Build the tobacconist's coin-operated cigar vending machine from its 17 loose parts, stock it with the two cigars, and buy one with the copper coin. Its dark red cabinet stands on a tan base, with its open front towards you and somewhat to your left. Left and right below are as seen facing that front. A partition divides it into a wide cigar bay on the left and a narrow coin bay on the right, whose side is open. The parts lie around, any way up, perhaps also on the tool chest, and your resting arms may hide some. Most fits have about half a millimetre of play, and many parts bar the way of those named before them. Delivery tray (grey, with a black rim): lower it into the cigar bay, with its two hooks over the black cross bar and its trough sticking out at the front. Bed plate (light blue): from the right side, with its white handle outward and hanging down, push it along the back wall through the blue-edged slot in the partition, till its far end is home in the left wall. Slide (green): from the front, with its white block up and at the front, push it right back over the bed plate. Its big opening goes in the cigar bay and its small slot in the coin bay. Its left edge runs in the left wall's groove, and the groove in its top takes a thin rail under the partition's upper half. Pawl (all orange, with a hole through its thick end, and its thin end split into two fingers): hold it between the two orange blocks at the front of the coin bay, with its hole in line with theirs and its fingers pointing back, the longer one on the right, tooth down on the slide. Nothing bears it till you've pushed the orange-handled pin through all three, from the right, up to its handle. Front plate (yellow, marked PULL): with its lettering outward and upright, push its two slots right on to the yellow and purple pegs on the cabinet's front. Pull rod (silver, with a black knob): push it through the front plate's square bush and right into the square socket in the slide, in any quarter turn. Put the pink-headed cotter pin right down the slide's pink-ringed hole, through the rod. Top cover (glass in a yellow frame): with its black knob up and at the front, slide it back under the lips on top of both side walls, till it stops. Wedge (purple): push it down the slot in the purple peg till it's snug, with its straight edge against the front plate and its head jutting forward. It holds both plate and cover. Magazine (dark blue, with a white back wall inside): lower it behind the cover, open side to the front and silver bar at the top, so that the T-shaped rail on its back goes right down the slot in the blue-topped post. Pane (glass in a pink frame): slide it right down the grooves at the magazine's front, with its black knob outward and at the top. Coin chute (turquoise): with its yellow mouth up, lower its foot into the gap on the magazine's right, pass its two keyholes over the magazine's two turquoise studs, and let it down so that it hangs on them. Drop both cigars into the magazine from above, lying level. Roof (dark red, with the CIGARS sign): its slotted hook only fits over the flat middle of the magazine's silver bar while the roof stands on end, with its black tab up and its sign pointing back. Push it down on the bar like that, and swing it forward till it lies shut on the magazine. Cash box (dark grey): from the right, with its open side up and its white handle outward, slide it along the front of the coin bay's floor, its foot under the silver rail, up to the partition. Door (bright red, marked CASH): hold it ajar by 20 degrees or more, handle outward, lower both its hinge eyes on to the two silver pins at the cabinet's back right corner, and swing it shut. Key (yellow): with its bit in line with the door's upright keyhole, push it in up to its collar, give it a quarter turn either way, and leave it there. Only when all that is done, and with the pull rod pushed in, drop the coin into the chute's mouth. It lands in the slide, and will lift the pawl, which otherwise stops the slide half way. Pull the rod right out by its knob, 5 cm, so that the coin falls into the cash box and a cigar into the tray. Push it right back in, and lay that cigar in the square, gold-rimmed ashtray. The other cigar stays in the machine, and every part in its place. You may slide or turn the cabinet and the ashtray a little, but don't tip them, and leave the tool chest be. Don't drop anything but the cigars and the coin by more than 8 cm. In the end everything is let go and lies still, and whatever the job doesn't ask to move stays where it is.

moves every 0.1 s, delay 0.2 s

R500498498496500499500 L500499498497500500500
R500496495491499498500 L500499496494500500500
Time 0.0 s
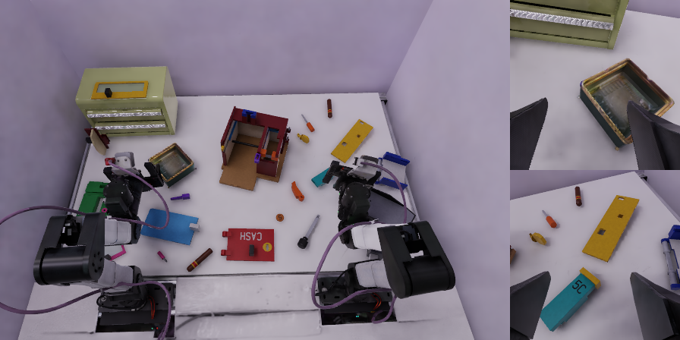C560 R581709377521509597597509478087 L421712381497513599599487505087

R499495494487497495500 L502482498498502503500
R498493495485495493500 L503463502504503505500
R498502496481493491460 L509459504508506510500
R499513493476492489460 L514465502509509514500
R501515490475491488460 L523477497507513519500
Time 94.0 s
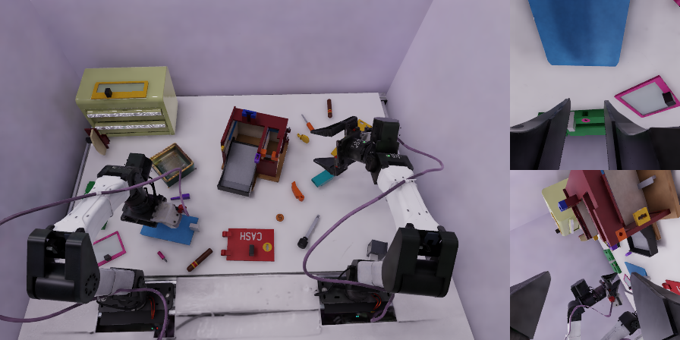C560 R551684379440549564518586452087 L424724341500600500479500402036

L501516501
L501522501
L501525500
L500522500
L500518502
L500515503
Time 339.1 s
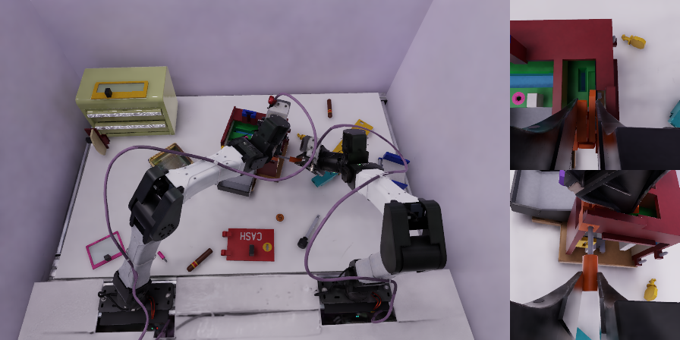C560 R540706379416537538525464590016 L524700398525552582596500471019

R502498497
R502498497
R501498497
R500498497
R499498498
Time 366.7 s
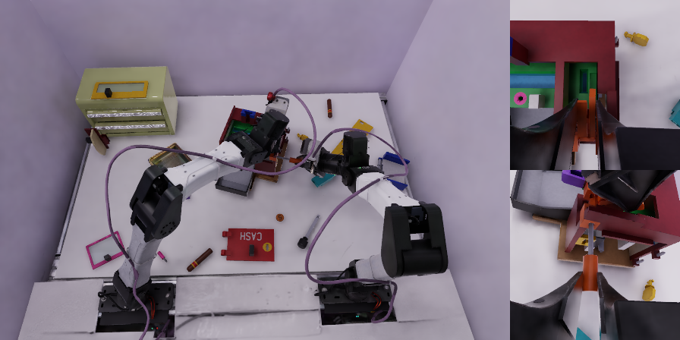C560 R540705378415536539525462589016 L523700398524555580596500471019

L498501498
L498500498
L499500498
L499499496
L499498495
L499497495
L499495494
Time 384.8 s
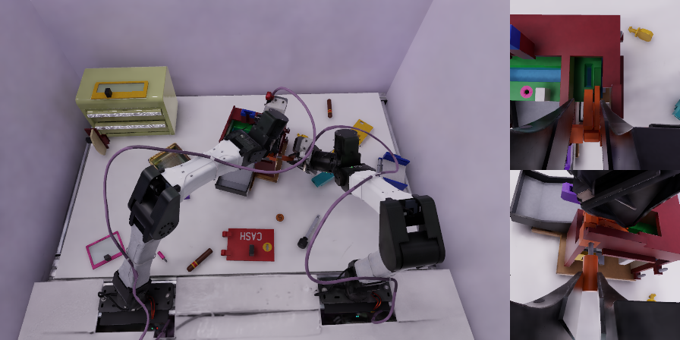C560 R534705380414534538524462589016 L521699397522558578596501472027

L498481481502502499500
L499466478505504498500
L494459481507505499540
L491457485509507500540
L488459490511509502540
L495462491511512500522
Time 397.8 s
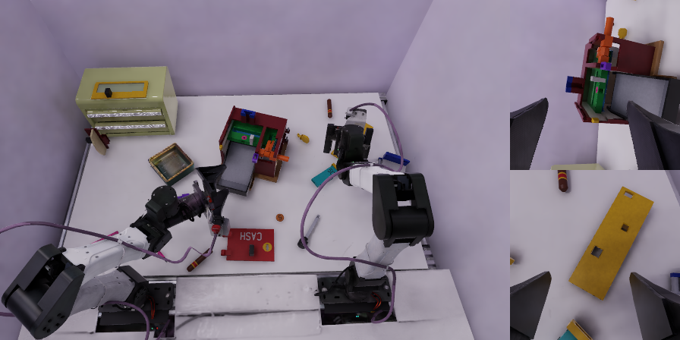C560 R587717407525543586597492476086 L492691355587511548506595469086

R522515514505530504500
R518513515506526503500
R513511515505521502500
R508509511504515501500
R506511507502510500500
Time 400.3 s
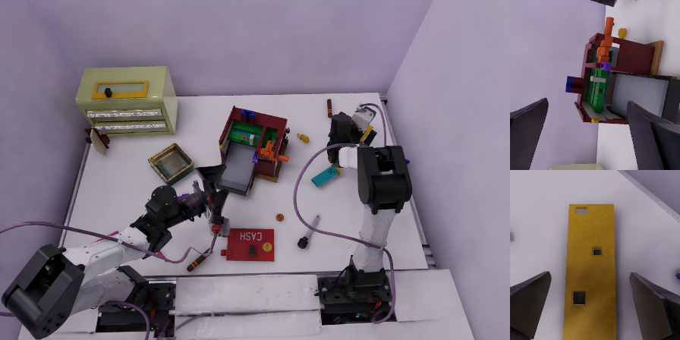C560 R599727418559539570576500436086 L492691355587511548506595469086

R507511509500500500500
R511515514
R511518514
R508515511
R504510511
R501507511501497502500
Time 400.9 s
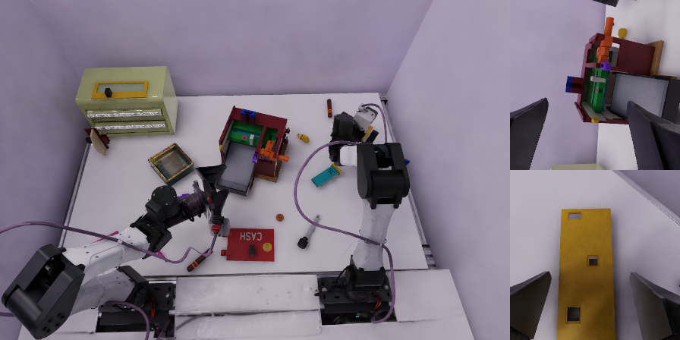C560 R604731421562539568575499433086 L492691355587511548506595469086

R500507512501497502500
R500508511500497502500
R501509510500497501500
R499508507500497501500
R499507506500497501500
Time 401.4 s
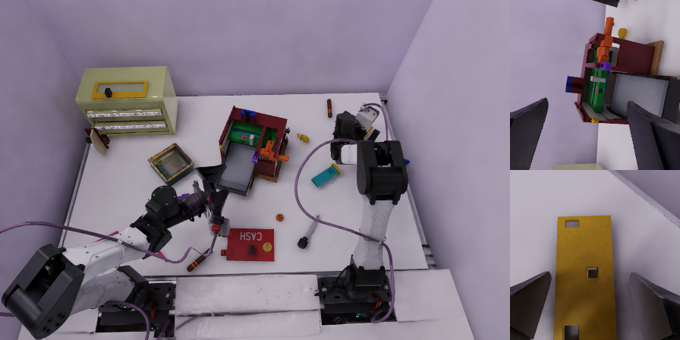C560 R605733424562538569574500433086 L492691355587511548506595469086

R499506507500497502500
R498505506500497502500
R498504506500497502500
R496505503499497502500
R495505503499497502500
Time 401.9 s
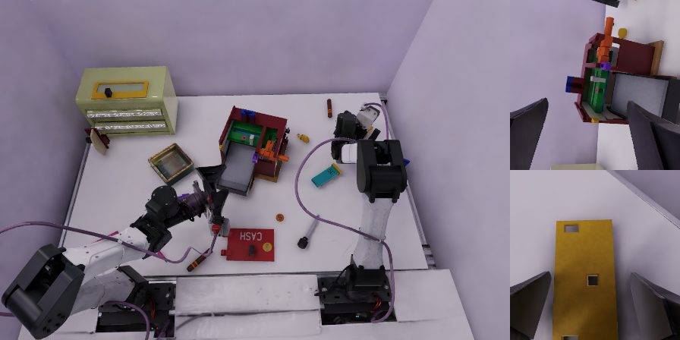C560 R607734426562538569574500433086 L492691355587511548506595469086

R495505503499497502500
R496505503499497502500
R496506502499497501500
R497505500
R498504499
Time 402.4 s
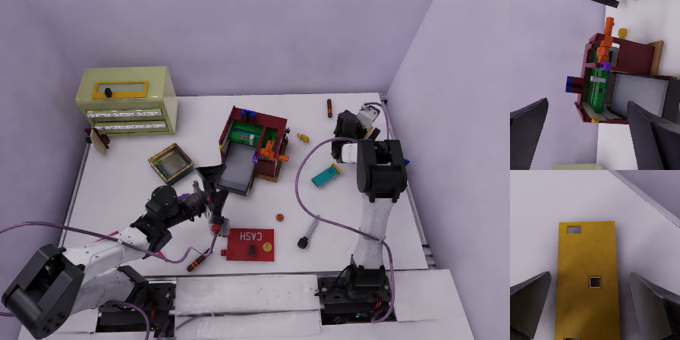C560 R606734426561538570575501434086 L492691355587511548506595469086

hold
hold
hold
R501500499499500500460
R501500499500500500460
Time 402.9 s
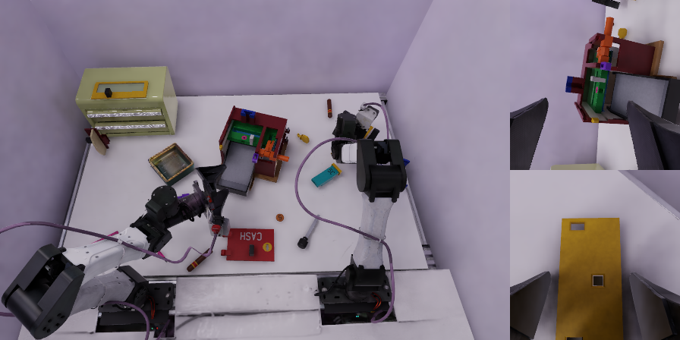C560 R605735427559539570576501435086 L492691355587511548506595469086

R500500499500500500460
R500500499500501500460
R501500499500501500460
R501500499500501500460
hold
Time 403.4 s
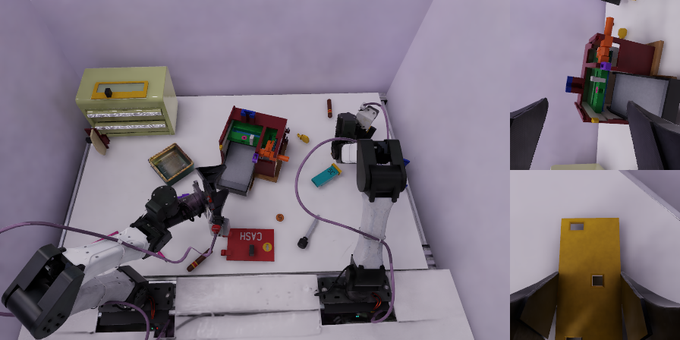C560 R605735427559539571576501436062 L492691355587511548506595469086

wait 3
R500496497498500500490 L503497498496499495461
R500492495497500500490 L506495496491499489461
R496485494495498502490 L509492493487498484470
R491479493494496505490 L512491491484498481500
R484472489494492509490 L512491490482498480500
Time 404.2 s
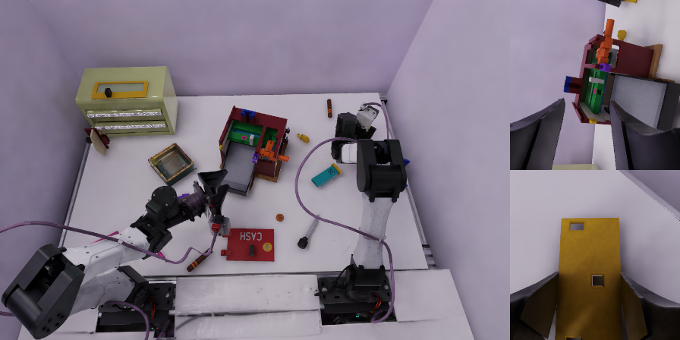C560 R605735426559539570576500436062 L493690354587509548510593465048

R477464488497488513490 L511492491481498479500
R471457485500486516490 L510493492480498479500
R466457479501485519490 L509493492481498480500
R471469480500487516490 L507495494484498484500
R468476478499487516490 L505495494486498485500
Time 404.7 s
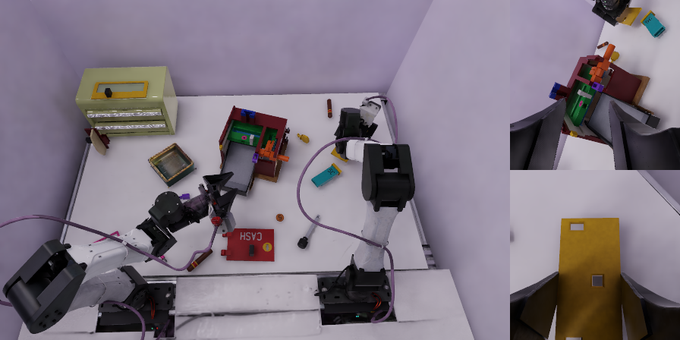C560 R599725421546550573583505444062 L498687350588499548531578445047

R466479476498487516490 L505495494486498485500
R464480473498487517490 L506496494486498485500
R461473472499487517490 L506496494486498485500
R458469472501486518490 L506496494486498485500
R457471471501486518490 L505495494486498485500
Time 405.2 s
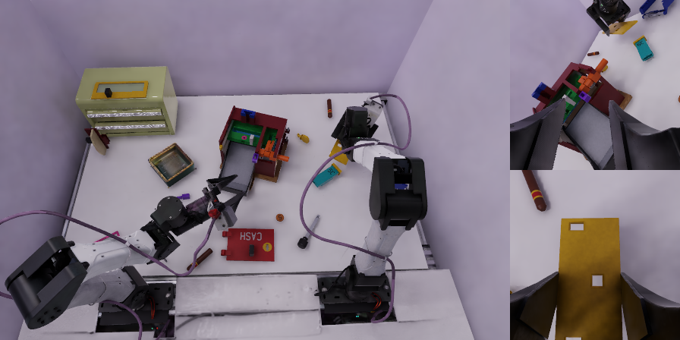C560 R590718413528559576587518455062 L501685348587492549543562434047

R456474468500486518490 L505494494486498485500
R453476468499485518490 L505494494486498485500
R451477467499485518490 L505495495486498485500
R450476466500484518490 L505495495487499485500
R451477465500484518490 L505494495487499484500
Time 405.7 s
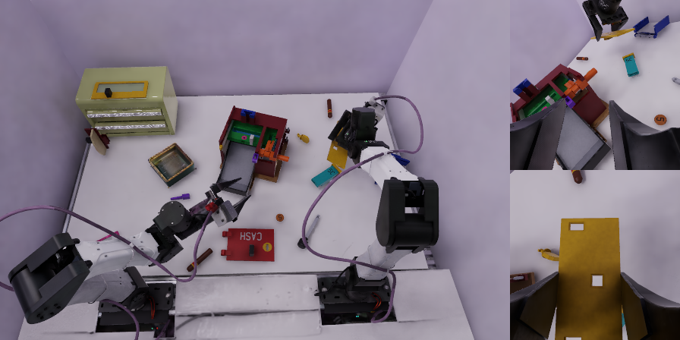C560 R579708403508561579588534465062 L504683345585487551552543426047

R451476464499484518490 L505493495487499484500
R462482474499488515490 L503493496490499488500
R461482473499487515490 L503494496491499488500
R460483470499487515490 L503494496491499488500
R456481464499485516490 L506493494489499487500
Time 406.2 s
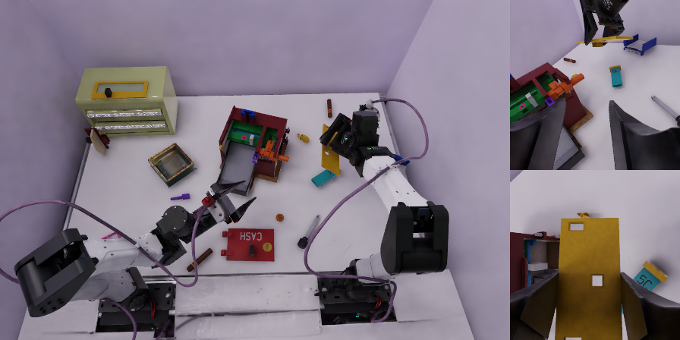C560 R567700394488560579585548477062 L506682343582483554557524421047

R463482471500488514490 L504495495492499490500
R463479472500487514490 L503493496491499489500
R462480470499487515490 L503492497490499487500
R458480465499485516490 L505491497488499485500
R454477461499484517490 L507491495488499485500
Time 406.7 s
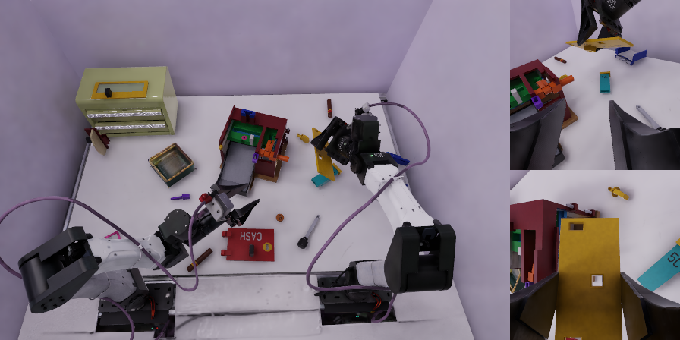C560 R558695386473558577580558485062 L508681341581480556558510419047

R455475460499483518490 L507490495488499485500
R458477463499484517490 L507488495489499485500
R458479461498483517490 L504488498493499488500
R458480459497482517490 L503488500496499491500
R462482464497484516490 L501489502499499494500
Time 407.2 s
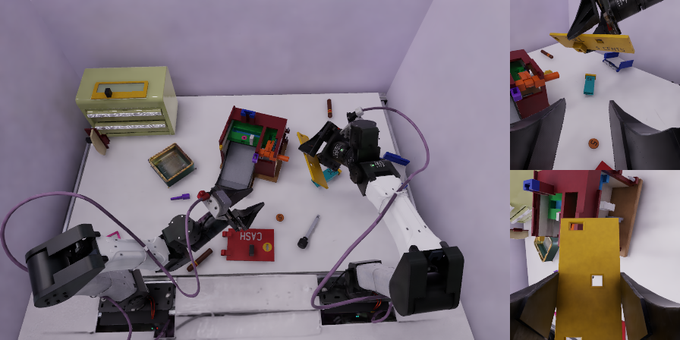C560 R546687376454552572572570496062 L511682339578478559558490419047

R462481462497483516490 L501489502500499496500
R461481461497482517490 L501490501501499497500
R465483464497483515490 L501490501501499497500
R465481464498482516490 L501492501
R468479467499483516490 L501495500
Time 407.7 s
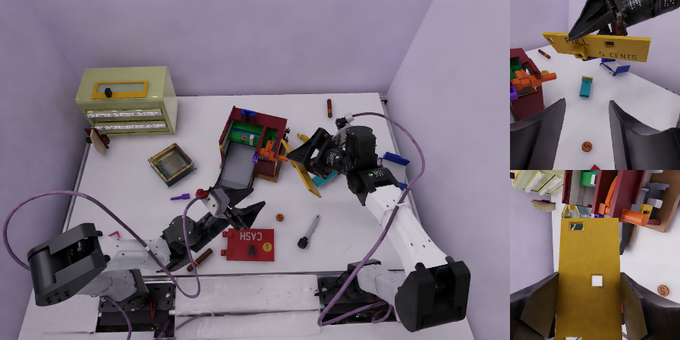C560 R534682364435545561559581504062 L511680339576476560558485420047

R469480467499483515490 L500497500
R473481471500485513490
R477484474500487511490
R480488476500488509490
R482491477500489508490
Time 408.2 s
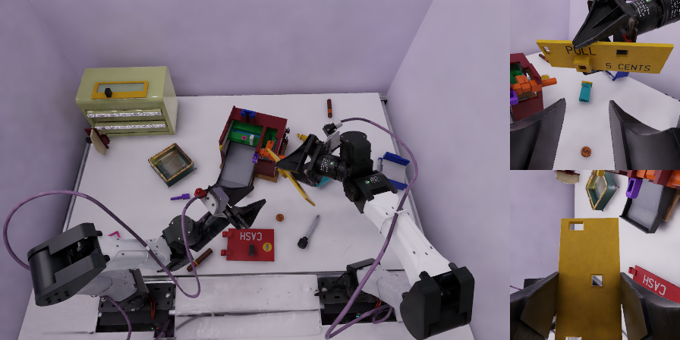C560 R526678356423538551548587508062 L511679339576475560558484420047

R484491479500490507490
R486491481500490506490
R487491482500491506490
R487492482501491505490
R487492481501491505490
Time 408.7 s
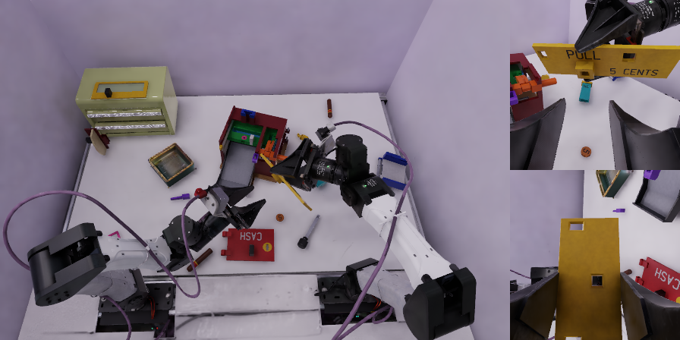C560 R522678352418536546544589508062 L511679339576475560558484420047

R489493483501491505490
R492492486501493505490
R493493488501494504490
R494493489501494504490
R494493489501494504490
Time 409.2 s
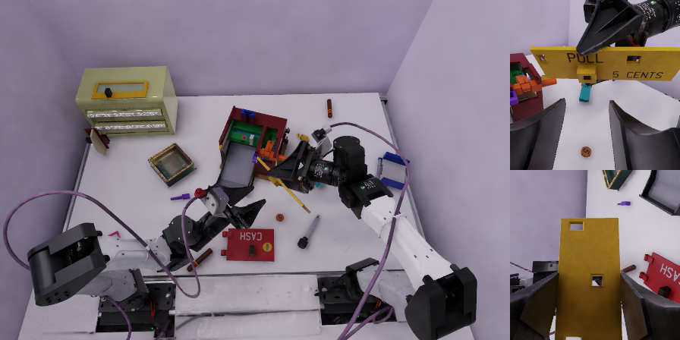C560 R520678350417535543542590509062 L511679339576475560558484420047

R494493489502494504490
R495494490502495503490
R496495493501496502490
R498497497
hold
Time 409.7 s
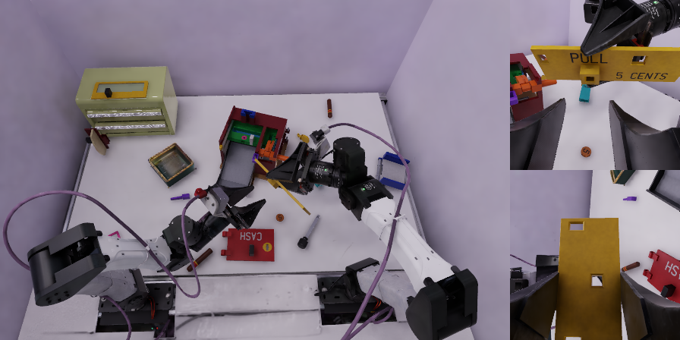C560 R519676347414532539539591512062 L511679339576475560558484420047

hold
R500500502
R500500502
R500500502
R500500502
R500500502
R500500502
hold
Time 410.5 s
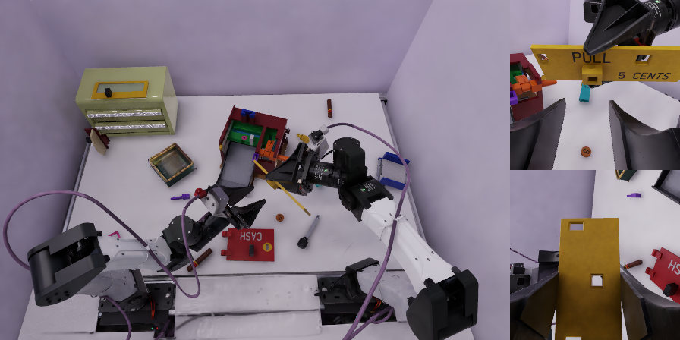C560 R519676347413532538539591512062 L511679339576475560558484420047

hold
R501499501
R501498501 L507497504
R500499501 L512495508501499499500
R500499501 L515493511
R501499501 L514494511
L511492510
L509492508501500497500
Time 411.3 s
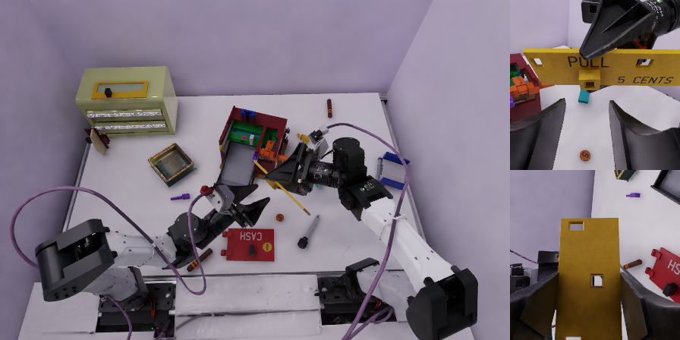C560 R519676347413532538539591512062 L515679341576476560559485420047

L509492508501500497500
L507493508501499497500
L506492508501499497500
L505491508501499497500
L504490508501499497500
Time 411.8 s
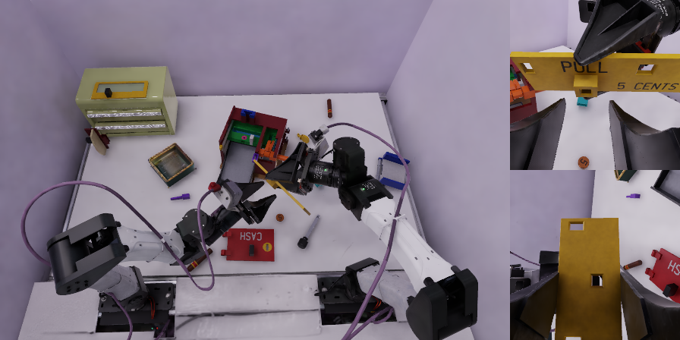C560 R519676347413532538539591512062 L519679343576476560558485420047

L502491507501499497500
L501492506
L499493505
L499493505
L499493505
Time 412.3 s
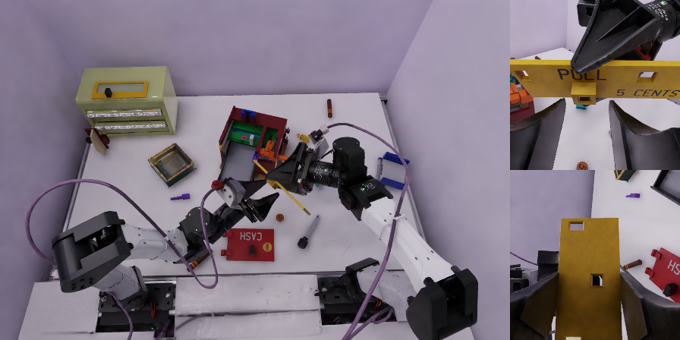C560 R519676347413532538539591512062 L520679344576475560558484420047

L499493505
L499494505
L499496503
hold
hold
hold
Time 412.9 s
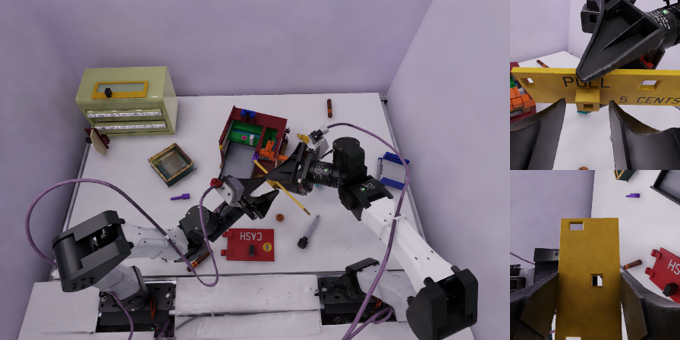C560 R519676347413532538539591512062 L520677345575473561559484421047

L500500500500500500460
L500500500500500500460
L500500500500500500463
L500501500500500501477
L500501500500500501477
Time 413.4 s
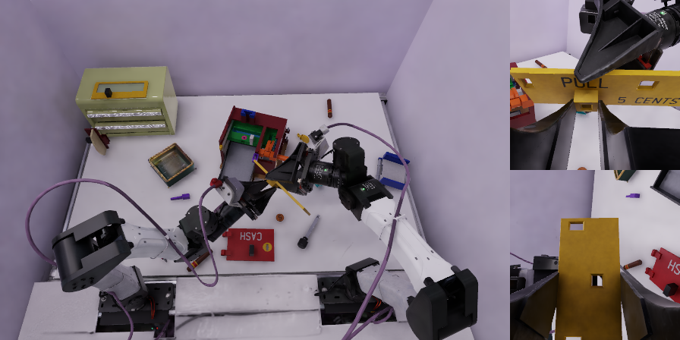C560 R519676347413532538539591512062 L520677345575473560558483420023

L500501501500500501477
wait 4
R500499500500500500514
R499499500500500500514
R499500500500500500513
hold
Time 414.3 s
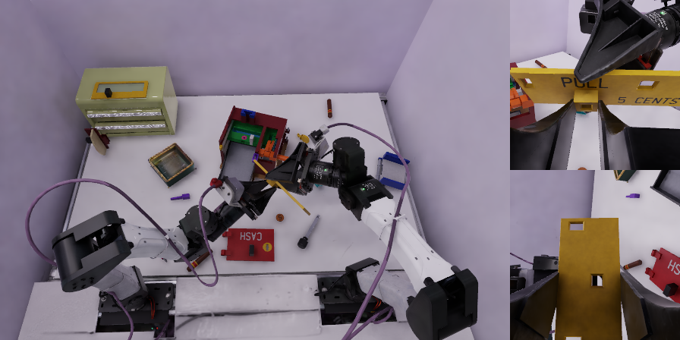C560 R519675347413532539539591512073 L520677345575474561559484421023

R500503500 L500497498
R500503500 L500497498
R500503500 L500497498
R508500497 L500497498
R515498494 L500498498
R514497494 L500498498
R516496491 L500497498
R514498490 L500497498
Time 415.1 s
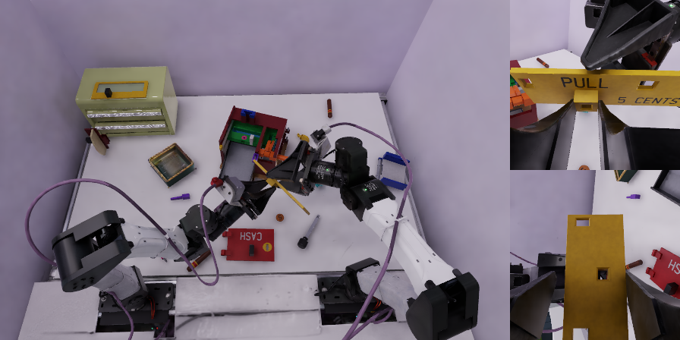C560 R521675347414531540539592512075 L520678346575474561559484421023

R514497490 L500497498
R510497492 L500497498
R508498491500497500500 L500497499
R508499492500497500500 L499497499
R509499492 L499497500
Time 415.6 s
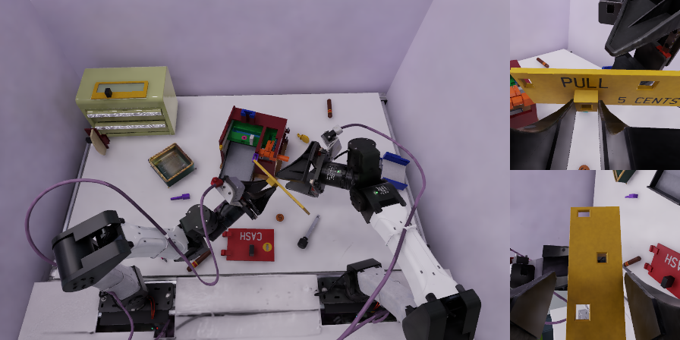C560 R526673345414531540538592511075 L520678346575475561559484421023

R509499492 L499498500
R509499492500497499500
R508499493500497499500
R505499494
R502500495500497500500
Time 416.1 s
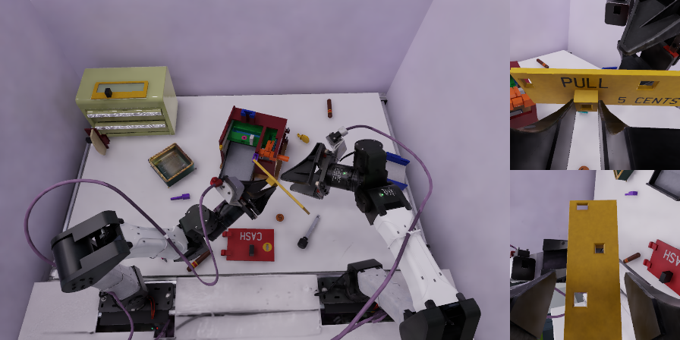C560 R529672344414531541539592511075 L520677346575474561559484421023

R501501495500497500500
R501501496
R501501497
R501501497
hold
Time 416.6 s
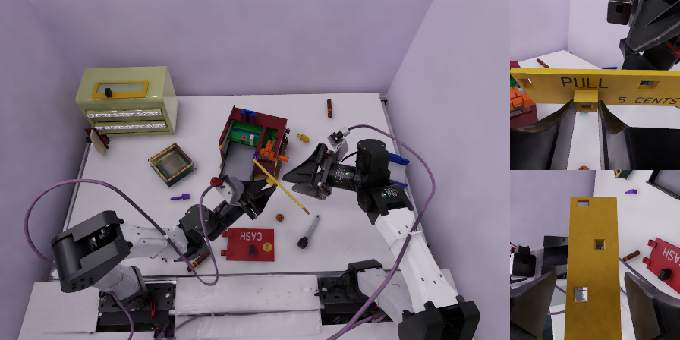C560 R529672343414531540538592512075 L520677346575474561559484421023

hold
hold
hold
hold
L500502500
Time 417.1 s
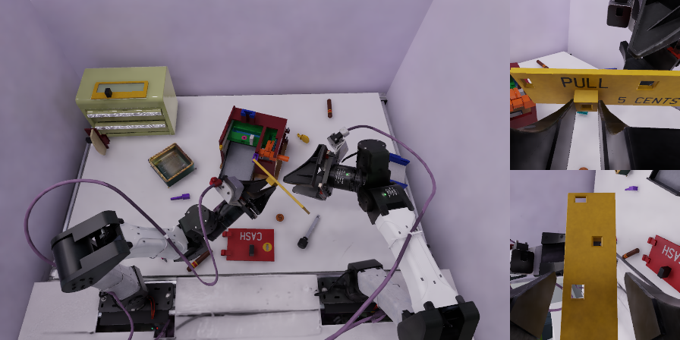C560 R530672342413531539538592512075 L519677345575473561559484421023

R504501510496505501500 L490513503498496503490
R509503519493509502500 L480524506497492507490
R509504520492509502500 L479527506496492507490
R511505525491512502500 L474529510496489509490
R511506529490513502500 L471528515495487509490
R513506532490515502500 L467531518494486510490
R517507538489517503500 L464536522493484512490
R520508540489519503500 L464539524492483513490
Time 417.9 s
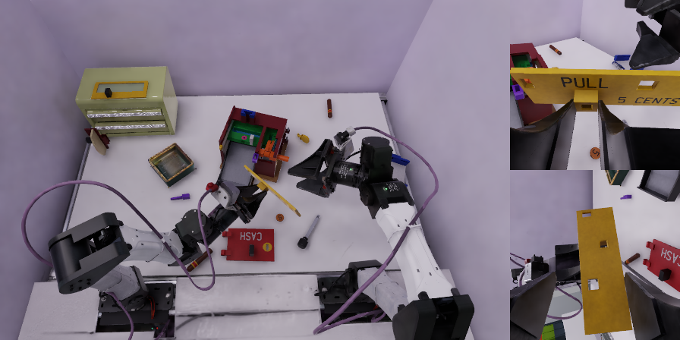C560 R534674349417534545537593497075 L512687347570483569567485428023

R518506536491517502500 L471533521494486512490
R519508538489518502500 L472534523493485512490
R521509540488519503500 L472535526492483513490
R518508535491517502500 L476532522493486511490
R521511537489518502500 L476536527492484513490
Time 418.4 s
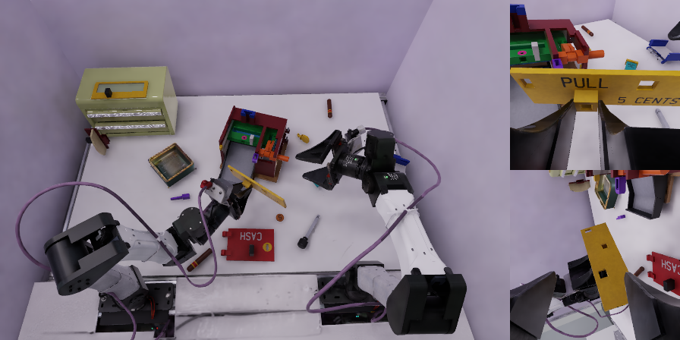C560 R540677361425539554532592478075 L502695355559493580579488440023

R522511538489519503500 L477535531491483513490
R520508534491517502500 L481528527493485511490
R521511534491516502500 L483523529493485510490
R519510530492514502500 L486519527494486509490
R518509529493513501500 L487518526495487508490
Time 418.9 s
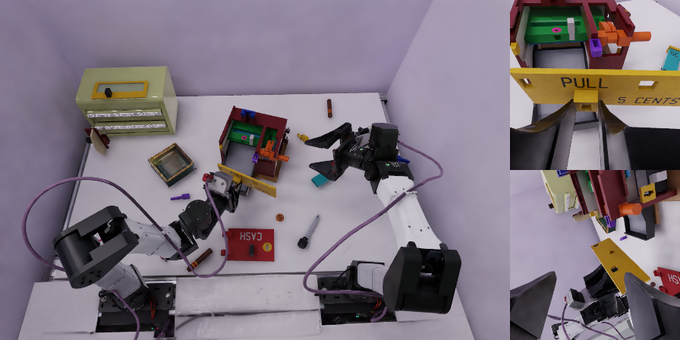C560 R547682371434545560524589460075 L495704363545505589589493455023

R513507522495510501500 L489517526495488507490
R508504514498507500500 L490517522495490507490
R504501510499505500500 L493513520496492506490
R504501509500504499500 L494510518497493505490
R504501508500504499500 L495509515497495504490
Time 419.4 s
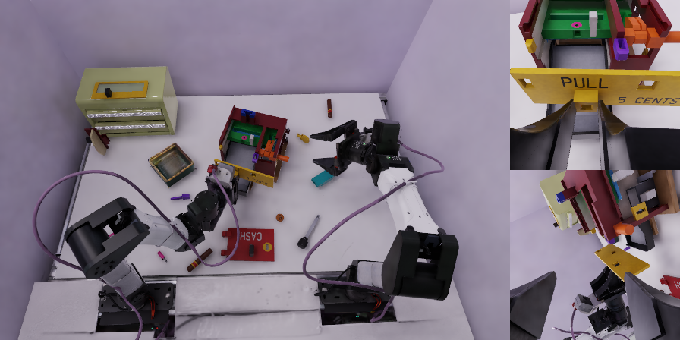C560 R551684377438547562519586453075 L494707371535511593594497465023

R504502508500504499500 L495508515498495504490
R503502506500503499500 L495507515498496503490
R502502505 L496507515498496503490
R501501503 L496506514498496503490
L497506511498497503490
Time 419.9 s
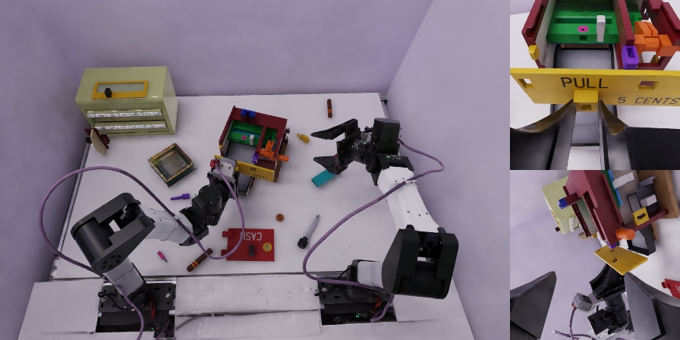C560 R552684378440548564518586453075 L494708375532511594595497469023

L497507507498498503490
L496508506498498503490
L496508505498498503490
L496508505498498503490
L496506504498498503490
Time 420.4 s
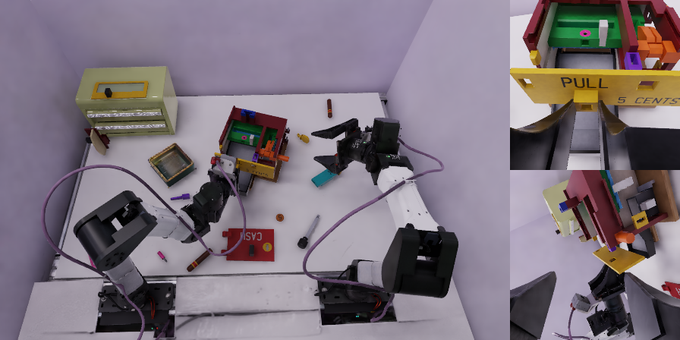C560 R552684379441548565518586453075 L494708376531511595595497469023

L497504503
L498501501
hold
hold
hold
